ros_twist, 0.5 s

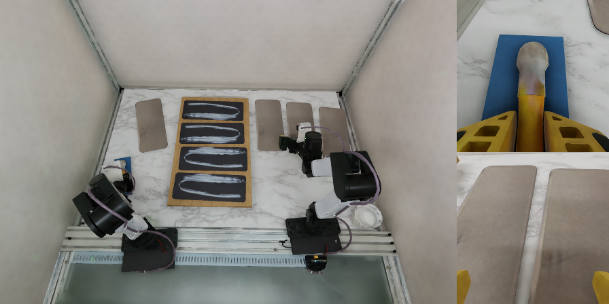R 375 -301 63, 87 6 -48, 3 -100 -7, 93. L 269 436 18, 81 14 -58, 17 -99 1, 20. Camera -195 44 979, 49 -5 -87, -8 -100 1

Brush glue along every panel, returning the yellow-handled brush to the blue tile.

right_twist: {linear: {x: 0.000, y: 0.000, z: 0.000}, angular: {x: 0.00, y: 0.00, z: 0.00}}
right_gripper: {position: 0.093}
left_twist: {linear: {x: 0.000, y: -0.001, z: 0.000}, angular: {x: 0.00, y: -0.01, z: 0.00}}
left_gripper: {position: 0.000}
